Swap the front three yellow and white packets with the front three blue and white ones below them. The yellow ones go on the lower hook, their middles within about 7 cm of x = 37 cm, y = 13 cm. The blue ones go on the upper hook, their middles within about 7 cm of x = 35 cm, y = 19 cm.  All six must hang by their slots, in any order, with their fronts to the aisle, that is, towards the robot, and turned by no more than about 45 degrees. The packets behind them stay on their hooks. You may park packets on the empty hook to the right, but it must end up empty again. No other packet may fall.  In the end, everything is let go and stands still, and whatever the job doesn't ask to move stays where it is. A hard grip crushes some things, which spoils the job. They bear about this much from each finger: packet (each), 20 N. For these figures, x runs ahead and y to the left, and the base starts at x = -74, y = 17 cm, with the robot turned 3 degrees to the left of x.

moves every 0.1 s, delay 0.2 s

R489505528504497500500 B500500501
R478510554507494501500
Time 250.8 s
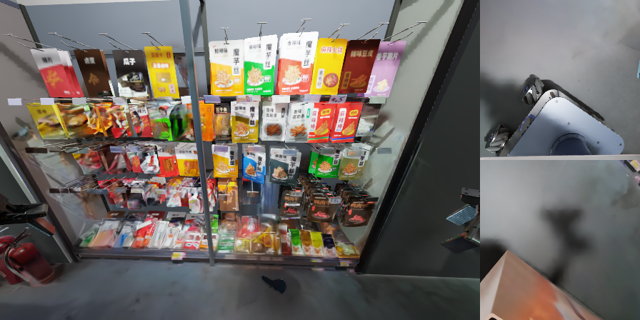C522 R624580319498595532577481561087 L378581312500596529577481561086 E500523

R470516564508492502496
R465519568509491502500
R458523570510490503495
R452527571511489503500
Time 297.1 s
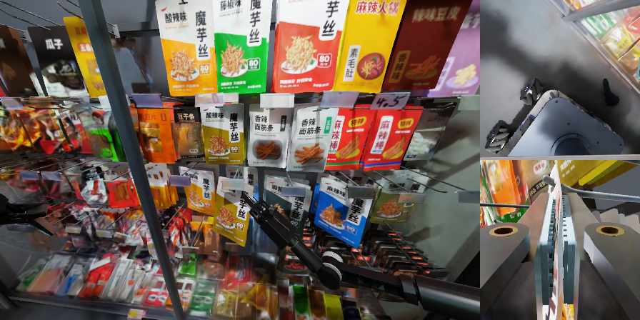C522 R502585375432459561558520579003 L375576313501596529578481560085 E500523

R504505515504494497500
R503504517505495496500
R503504518505496497500
R503503518506497497500
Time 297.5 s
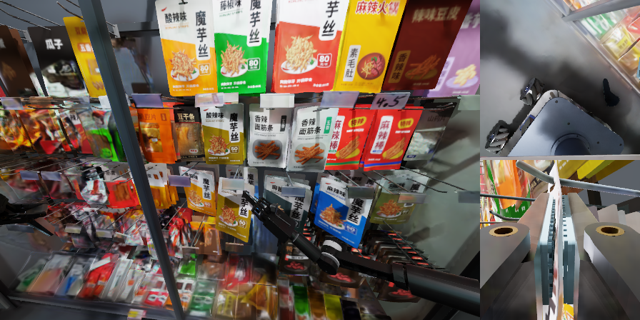C522 R504587381426458553553515584003 L375576313501596529578481560085 E500523

R503503519507497496500
R503502521507498496500
R502501522507498496500
R500501512504499498500
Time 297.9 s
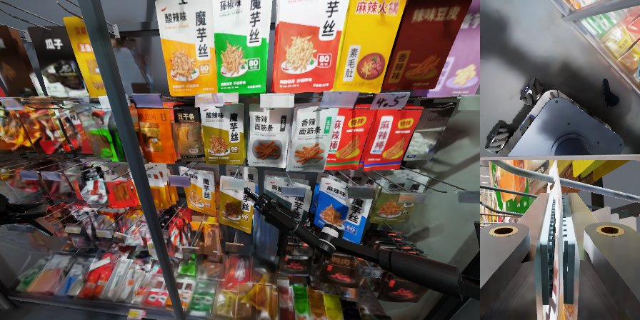C522 R506589389422457546549504587003 L375576313501596529578481560085 E500523

R499500502
hold
hold
hold
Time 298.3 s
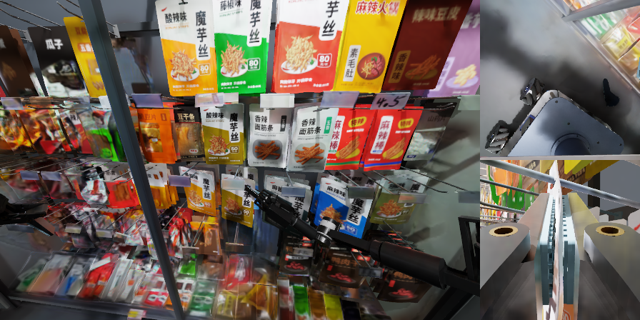C522 R506589394420458543548499588003 L375576313501596529578481560085 E500523

R500500500500500500521
R500500500500500500521
R500500500500500500516
hold
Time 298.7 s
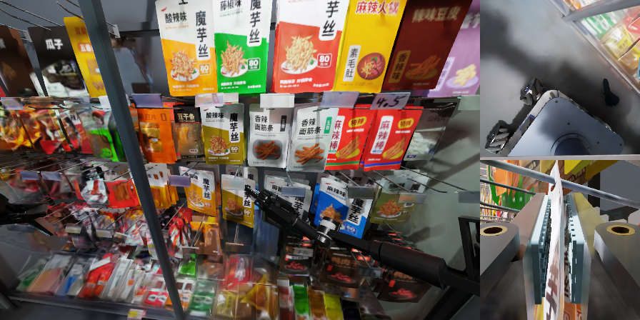C522 R506589394420458543548499588014 L375576313501596529578481560085 E500523

hold
hold
hold
R509504496
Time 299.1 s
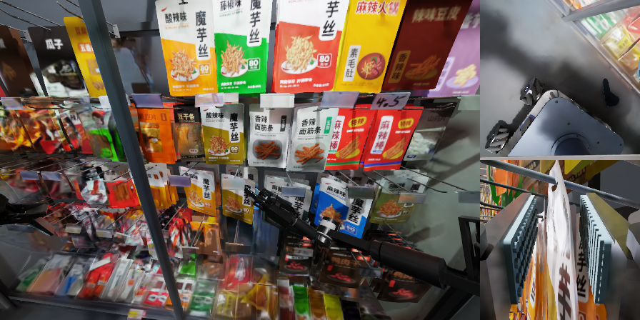C522 R506589394420458543548499588023 L375576313501596529578481560085 E500523

R517509491
R526515486
R533518484
R525513467499507500500
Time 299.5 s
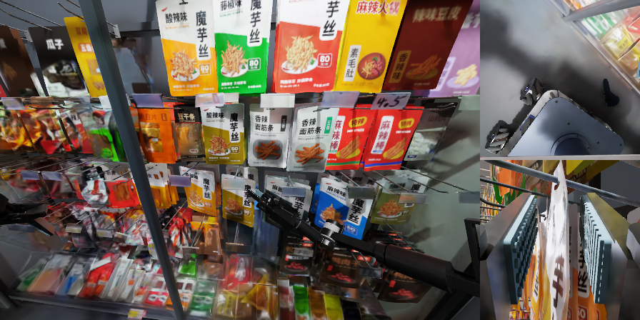C522 R509590392420457543548499588023 L375576313501596529578481560085 E500523

R515507451499513500500
R507503455497517501500
R499499461498519501500
R487493469498520501514
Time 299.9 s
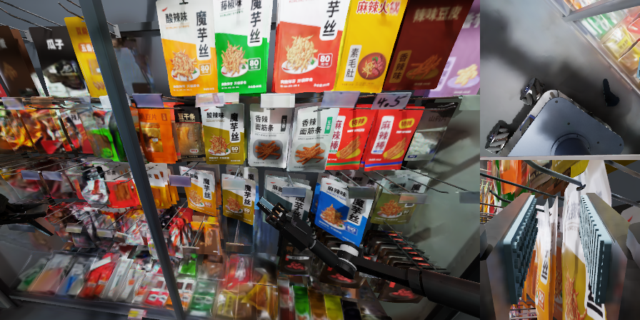C522 R519594375427457553560497580023 L375576313501596529578481560085 E500523

R478485476497522502514
R473475484497522503519
R471467491498521502512
R468447495498521502517
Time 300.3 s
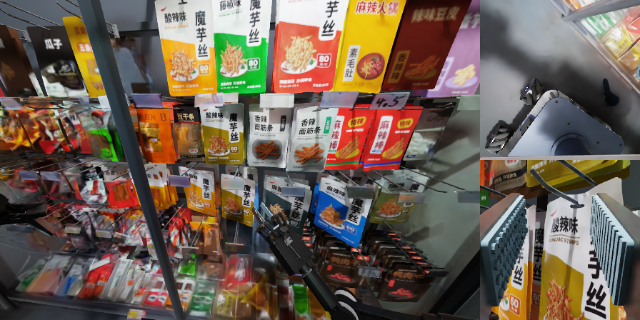C522 R513589363449457575583497555036 L375576313501596529578481560085 E500523

R466428496499521503512
R472419501499517503521
R479417507499512503516
R487422516500508502518
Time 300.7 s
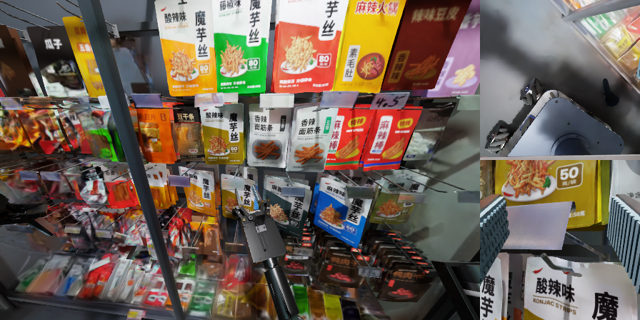C522 R502569361474458587596498528053 L375576313501596529578481560085 E500523

R493427524501506501510
R498440531501504500506
R501451535501503500500
R503464543
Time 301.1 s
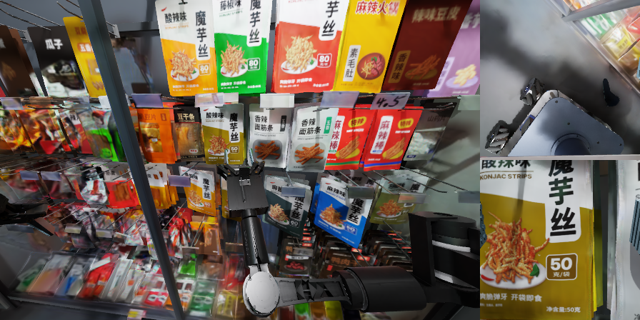C522 R496534371489458590599500512074 L375576313501596529578481560085 E500523

R503474547
R503486527
R502495506
hold
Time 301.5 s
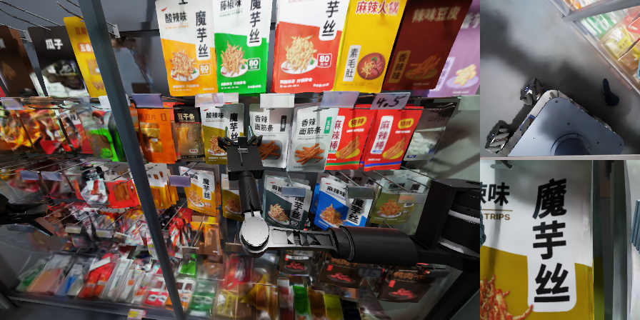C522 R498521388491458590600500510074 L375576313501596529578481560085 E500523

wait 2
R492496516500502500506
R484491533500504501506
R488488530501502500505
R495487522
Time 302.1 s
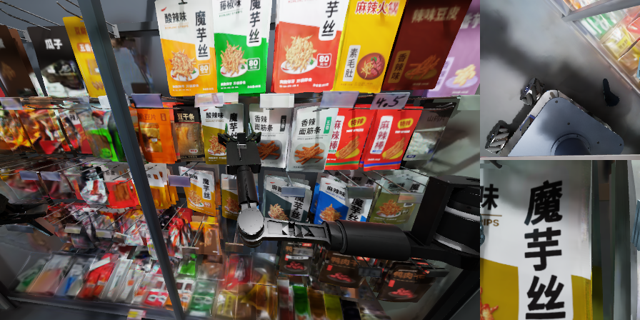C522 R496519394494458590600500507076 L375576313501596529578481560085 E500523

R500490517
R501493514
R498495510
R499496507
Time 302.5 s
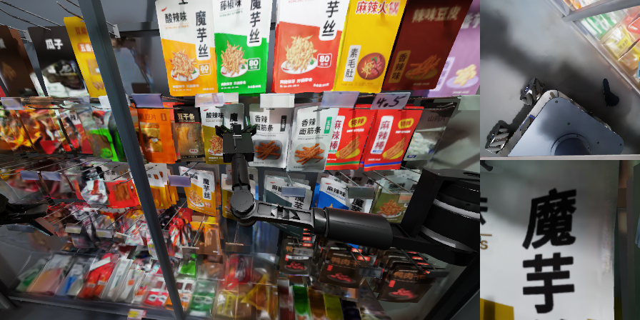C522 R494514404494457590600500506078 L375576313501596529578481560085 E500523

R494498502
R490500500500499501500
R490500497500496501500
R492500495500494500500
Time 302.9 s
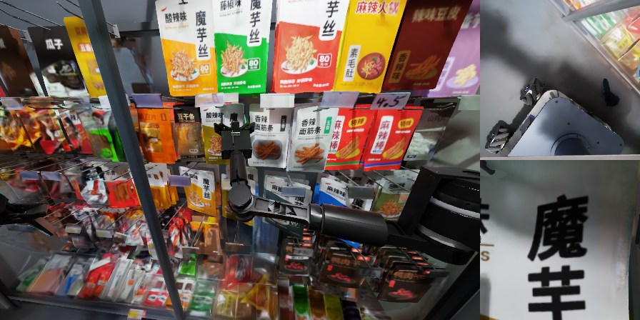C522 R493513406494457590600500506078 L375576313501596529578481560085 E500523

R497501491500488499488
R502502487500482500488
R508502488500480500479
R507501487500480499491
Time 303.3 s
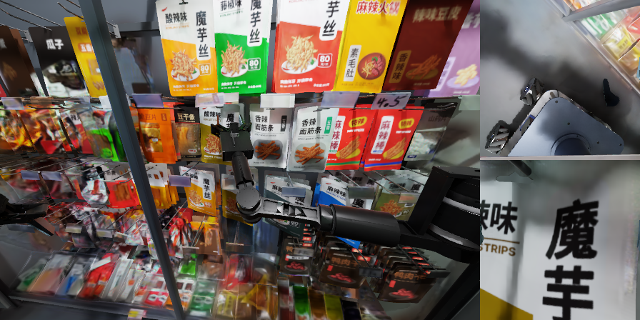C522 R488513402480457588598501522070 L375576313501596529578481560085 E500523

R508501487500480499484
R507501487500479499490
R507500486501480499483
R505500484501480499491
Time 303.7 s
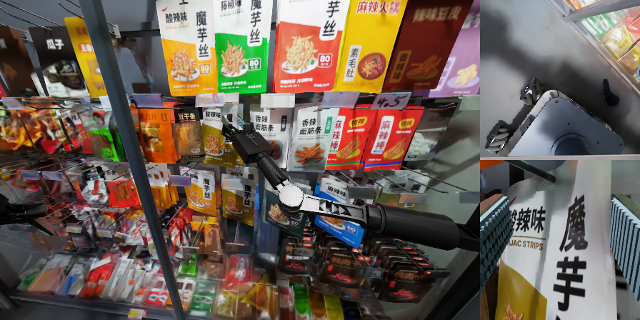C522 R490514396453458577585502553045 L375576313501596529578481560085 E500523

R504501492501490498494
R503501499502500497500
hold
hold
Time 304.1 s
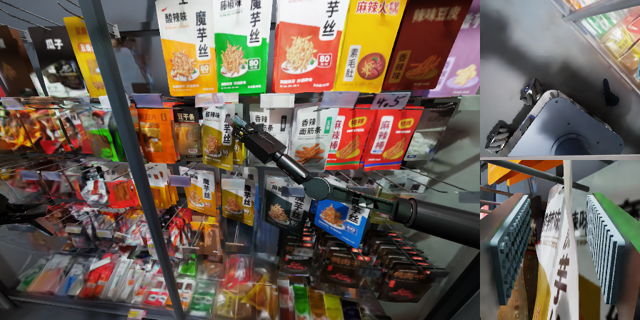C522 R492514391437458565572501570030 L375576313501596529578481560085 E500523

hold
hold
hold
hold
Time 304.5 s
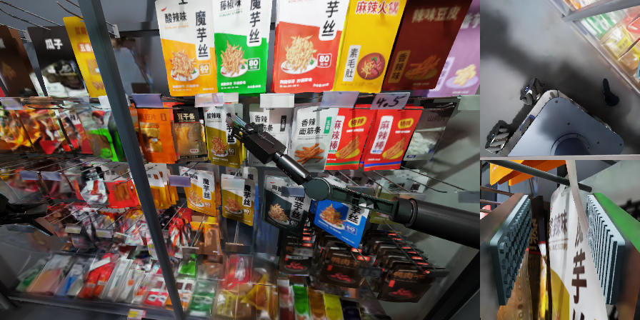C522 R491514391437458565571500570030 L375576313501596529578481560085 E500523

hold
hold
hold
hold
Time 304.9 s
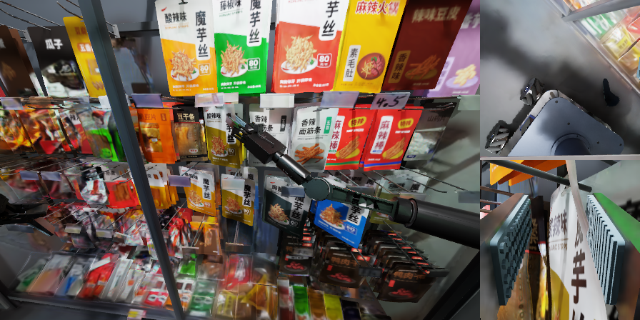C522 R491514391437458565571500570030 L375576313501596529578481560085 E500523

hold
hold
hold
hold
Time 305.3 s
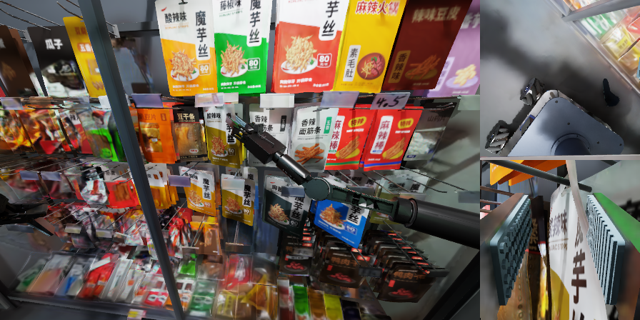C522 R491514391437458565571500570030 L375576313501596529578481560085 E500523

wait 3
R494497508501499500500
R488495516
R493496516501499500485
R499498512500499500485
R501499506501500499481
R501500502500500500495
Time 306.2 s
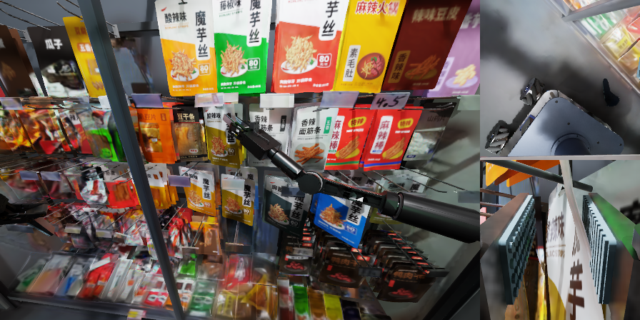C522 R488513396436457563570500571018 L375576313501596529578481560085 E500523

hold
hold
hold
hold
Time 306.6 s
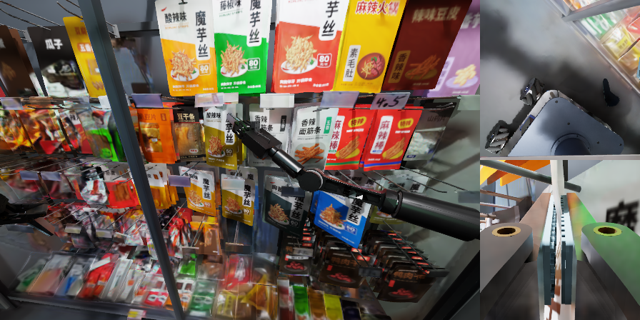C522 R489513398436457563570500571002 L375576313501596529578481560085 E500523

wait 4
R499498493499497500500
R499496486498494501500
R499496475497490503500
R499497465495486504500
R499496467496488503500
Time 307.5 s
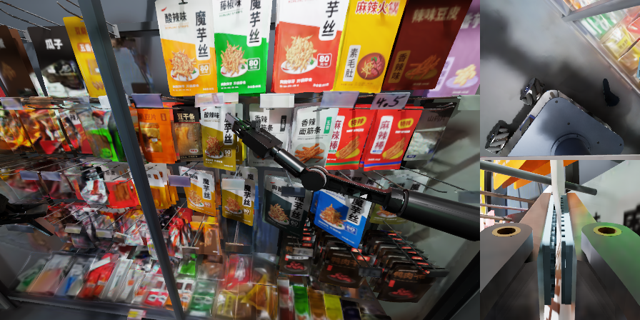C522 R488512395433458561567502575002 L375576313501596529578481560085 E500523

R499495471497491502500
R498494475497495502500
R498491480497499502500
R497493480492498504500
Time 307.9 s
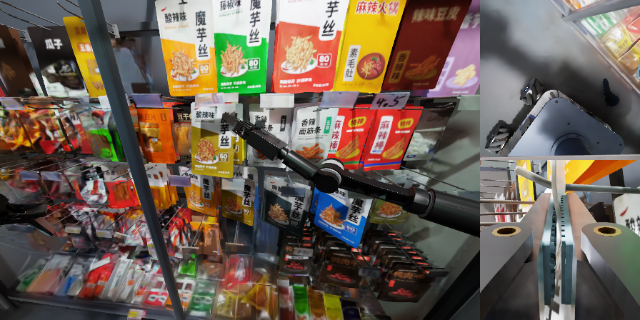C522 R487510379425458551550513585002 L375576313501596529578481560085 E500523

R497496478490497506500
R503505471493494504500
R509513465497491502500
R511532473502493499500
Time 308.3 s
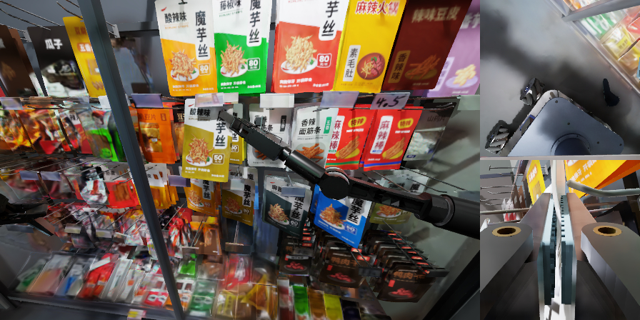C522 R486508369425459551545524586002 L375576313501596529578481560085 E500523

R509550480504495498500
R510563486503498498500
R512571491503500498500
R519576494502502499500
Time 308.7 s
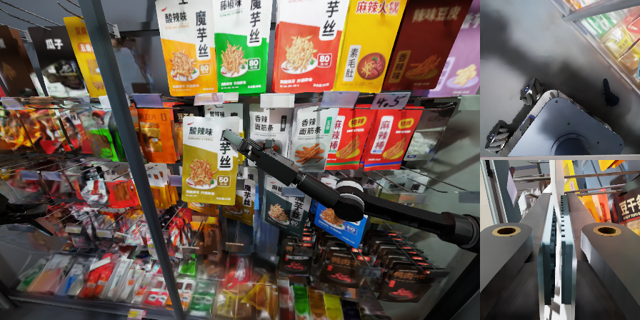C522 R490524357420458543537523590002 L375576313501596529578481560085 E500523

R525578495501504499500
R520577496500507499500
R513575495500509500500
R507572495499515501500
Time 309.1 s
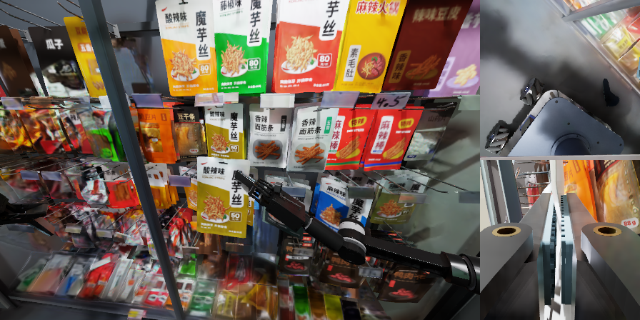C522 R498555354421458545541518589002 L375576313501596529578481560085 E500523

R503569495498521500500
R501552509496514502500
R501537524496506503500
R502514529498503502500
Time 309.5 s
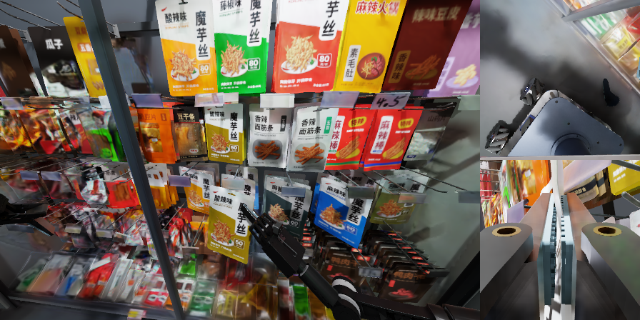C522 R501584354434458562561517577002 L375576313501596529578481560085 E500523

R502498529
R502489521
R501486512500500501500
R501482507
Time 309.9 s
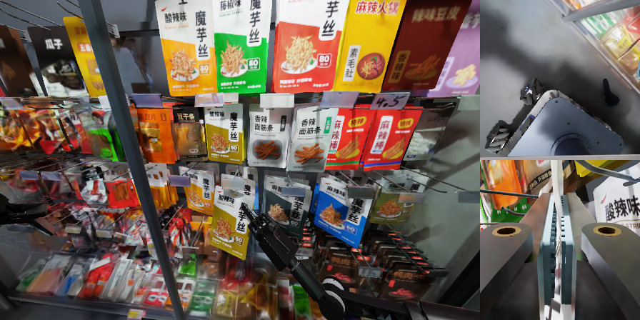C522 R502590365438459566564521574002 L375576313501596529578481560085 E500523

R500478504
R500487502
R501497501
hold
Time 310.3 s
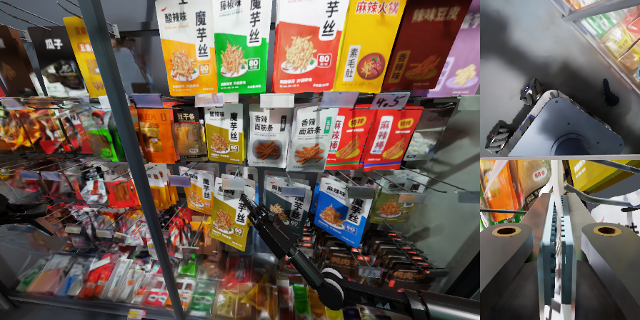C522 R502582368438458566564522574002 L375576313501596529578481560085 E500523

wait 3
R501502504
R502504509499499500500
R502503510500499499500
R501501509502500498500
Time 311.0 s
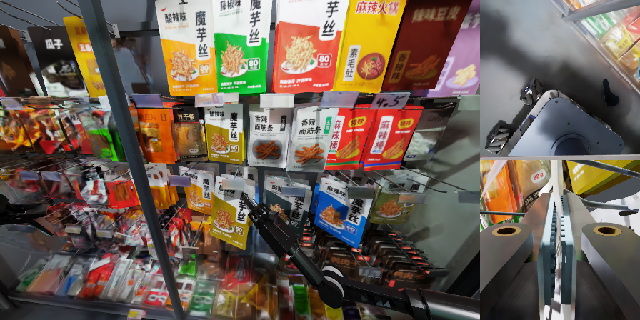C522 R503583370438458566564522574002 L375576313501596529578481560085 E500523

R501503508502501498500
R500506508502501499500
R502507512503498498500
R504507515503494497500
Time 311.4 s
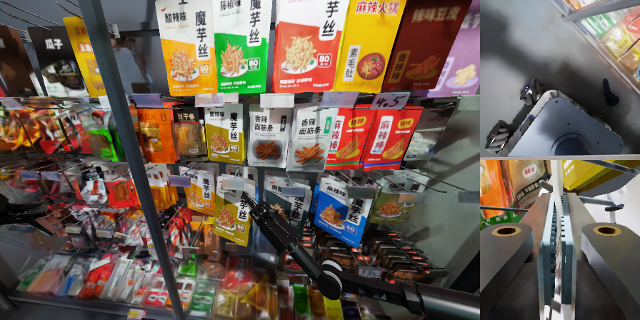C522 R504584373437459566564520574002 L375576313501596529578481560085 E500523

R505505517505493496500
R505504519507494495500
R504502521510495493500
R504501521512496492500
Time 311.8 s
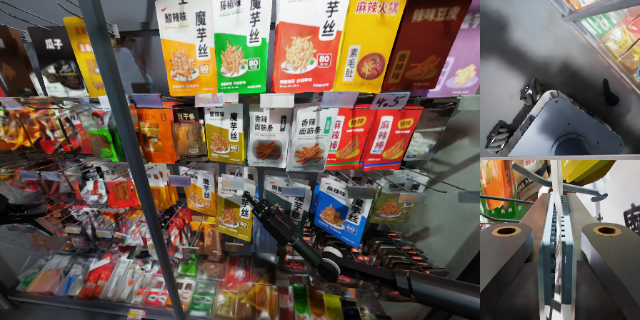C522 R505587380430458558559513580002 L375576313501596529578481560085 E500523

R502500512507498495500
R500499502
hold
hold
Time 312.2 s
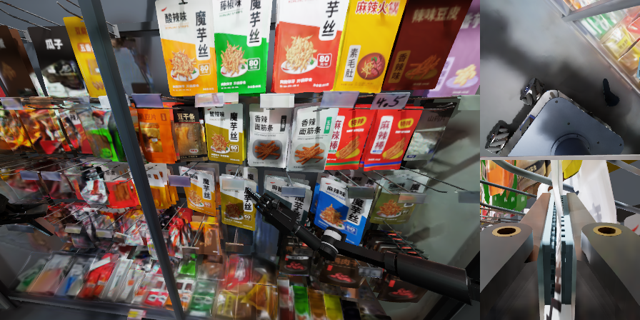C522 R507588387424458550556498583002 L375576313501596529578481560085 E500523

hold
hold
R500500500500500500523
R500500501500500500523
R500500500500500500516
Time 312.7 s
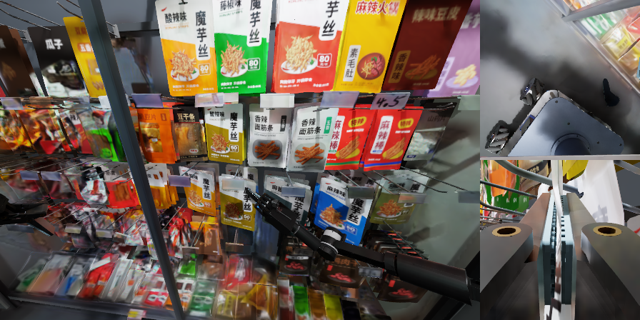C522 R507588387424458550556498583002 L375576313501596529578481560085 E500523

hold
hold
hold
hold
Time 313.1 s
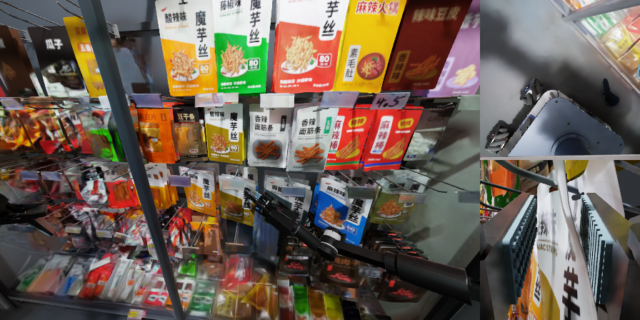C522 R507588387424458550555498583023 L375576313501596529578481560085 E500523

R508505494
R517510489
R526515484
R531518479
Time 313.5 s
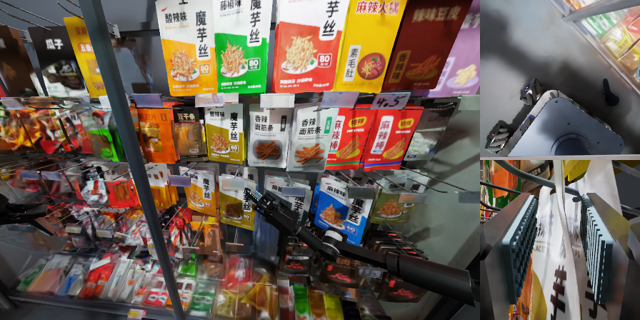C522 R509589385424458550555498583023 L375576313501596529578481560085 E500523

R522515467500508501500
R511510457499516501500
R495499463497520502510
R483489471498522502510
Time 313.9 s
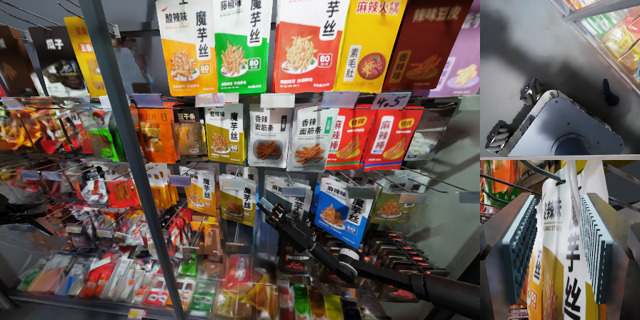C522 R518594373429457555563497578023 L375576313501596529578481560085 E500523

R475480480497522502516
R472473488497522502511
R468451492498522503516
R464431495499523503511
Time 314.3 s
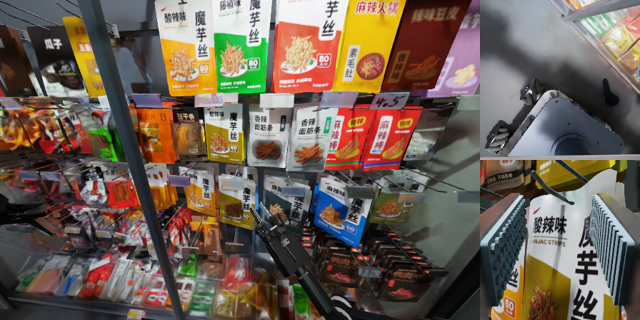C522 R511588363453457577586497551037 L375576313501596529578481560085 E500523

R470421500499518503519
R476416504499514503514
R485417515500510502517
R490421524500506502510
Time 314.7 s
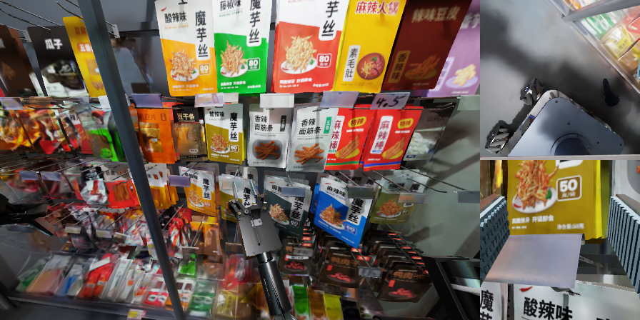C522 R499559362480458588598499521056 L375576313501596529578481560085 E500523

R497436531501503501507
R500448534
R505462544
R506472549
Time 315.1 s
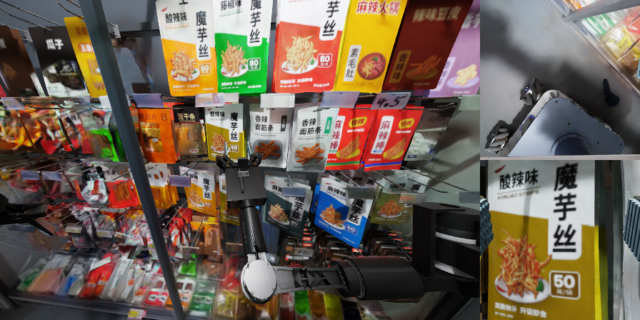C522 R496530374489458590599501513068 L375576313501596529578481560085 E500523

R504486528
R502496506
hold
hold
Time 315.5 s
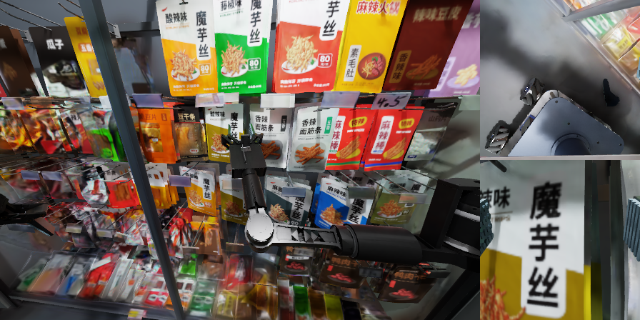C522 R499520389489457590599500512068 L375576313501596529578481560085 E500523

hold
hold
hold
hold
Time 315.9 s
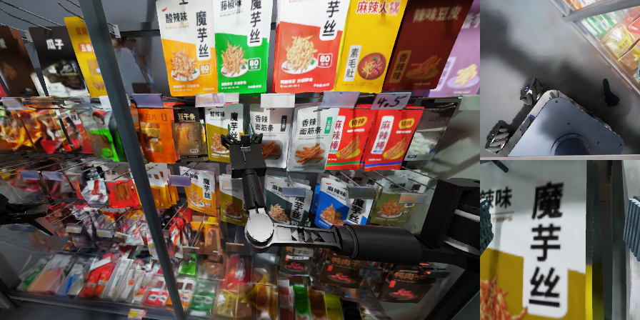C522 R498520389489457590599500512068 L375576313501596529578481560085 E500523

hold
hold
hold
hold
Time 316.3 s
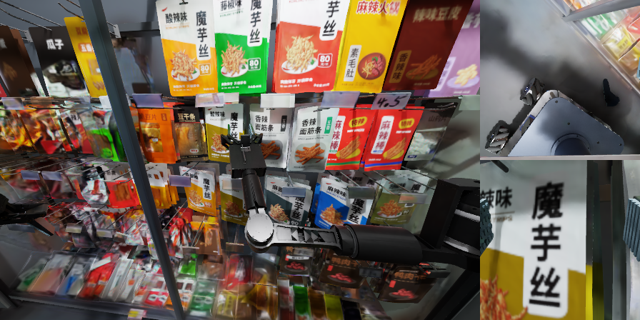C522 R498520389489457590599500512068 L375576313501596529578481560085 E500523

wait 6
R494493518
R489487537499499499500
R492486532
R496488522
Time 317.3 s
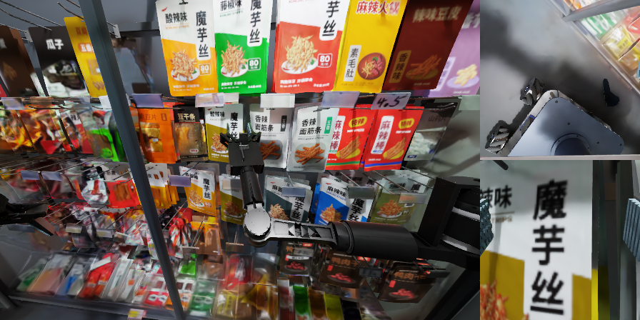C522 R497520392489457590599500512068 L375576313501596529578481560085 E500523

R498491517
R499493513
R497495508
R496498504
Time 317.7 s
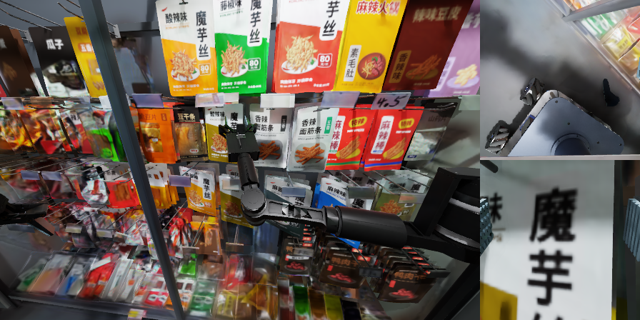C522 R495514404488458590599499513068 L375576313501596529578481560085 E500523

R493499500500497500500
R490500497500495500500
R495501490500487500486
R500501483500479500486
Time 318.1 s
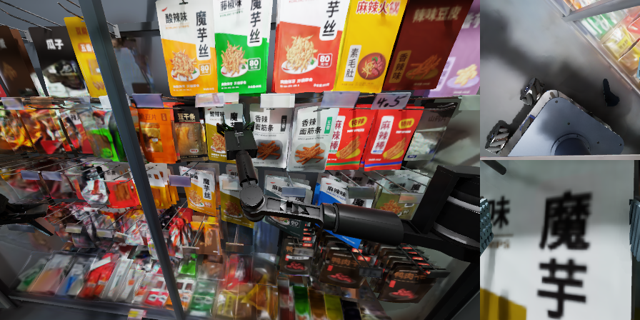C522 R492514405485458590599500516068 L375576313501596529578481560085 E500523

R506501482501478500480
R507500483501479499493
R505501483500478499484
R505501484500478499489
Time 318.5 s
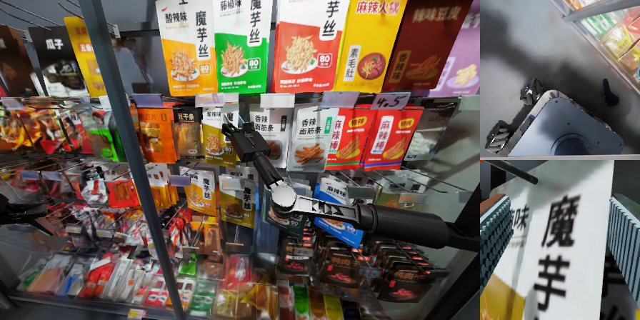C522 R491513399463457582591501542049 L375576313501596529578481560085 E500523

R505500492501489498494
R504500500
hold
hold
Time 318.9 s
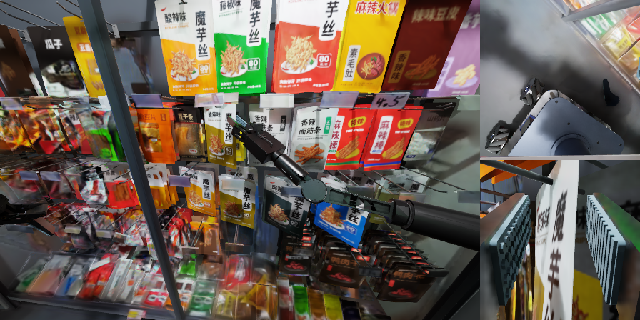C522 R493514393441458569576501565030 L375576313501596529578481560085 E500523

hold
hold
hold
hold
